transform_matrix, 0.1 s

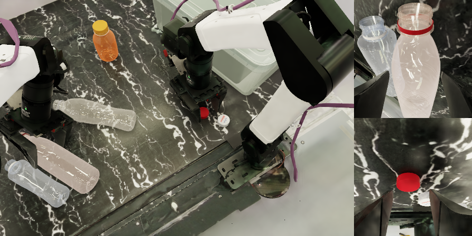R 169 -267 22, -4 -1 -100, 2 -100 1, 53. L 270 120 40, -17 47 -87, 39 -78 -50, 75. Camera -116 -3 705, 40 -25 -88, -53 -85 0
right matrix: 0.999 0.025 -0.044 0.169 0.024 -1.000 -0.008 -0.267 -0.044 0.007 -0.999 0.022; gripper: 0.053
left matrix: 0.907 0.387 -0.166 0.270 0.418 -0.777 0.471 0.120 0.053 -0.497 -0.866 0.040; gripper: 0.075

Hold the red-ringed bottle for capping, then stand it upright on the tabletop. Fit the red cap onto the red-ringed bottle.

right matrix: 1.000 0.015 -0.002 0.178 0.015 -1.000 0.001 -0.263 -0.002 -0.001 -1.000 0.015
left matrix: 0.906 0.391 -0.163 0.270 0.419 -0.775 0.472 0.121 0.058 -0.496 -0.866 0.037; gripper: 0.074
